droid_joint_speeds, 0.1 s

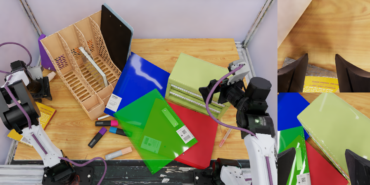R joints -6 46 48 -22 -30 -4, 284 -253 269, 86 42 -31, 40 -91 -12, 91. L joints 29 114 78 -36 13 18, 361 480 21, 35 -5 -94, 15 -98 11, 48. Camera -167 7 972, 51 1 -86, 2 -100 -1

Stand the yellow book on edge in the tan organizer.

[0.00, 0.00, 0.00, 0.00, 0.00, 0.00, 0.00, 0.05, -0.05, -0.09, -0.01, -0.06, 0.06, 0.47]
